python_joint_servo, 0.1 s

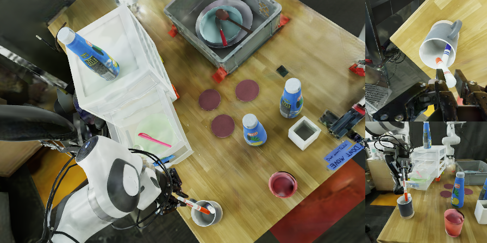R joints -5 10 22 -126 -21 113 116, 451 70 207, -25 -33 -91, 97 -2 -26, 15. Camera 467 -203 979, 26 35 -90, 11 -94 -33
arm.servo_j([-0.087, 0.171, 0.380, -2.191, -0.358, 1.970, 2.018])
arm.gripper.move(0.015)

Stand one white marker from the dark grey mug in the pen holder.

arm.servo_j([-0.122, 0.111, 0.365, -2.144, -0.295, 1.918, 1.965])
arm.gripper.move(0.000)
